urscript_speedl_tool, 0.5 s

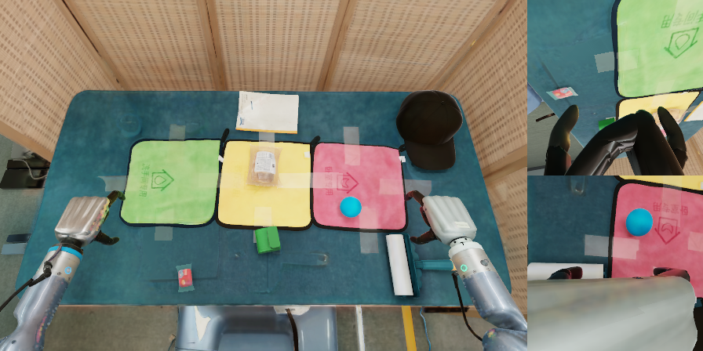R 367 681 168, -39 92 10, -2 -12 99, 87, tips -17 82 130, -25 154 137, -35 86 99, -46 84 79, -64 80 72. L -343 685 167, 51 85 10, 5 -15 99, 88, tips 35 79 127, 49 154 130, 46 83 83, 56 81 65, 70 83 52. Camera 846, 1 92 38, 100 -1 0

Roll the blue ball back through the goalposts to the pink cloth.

halt
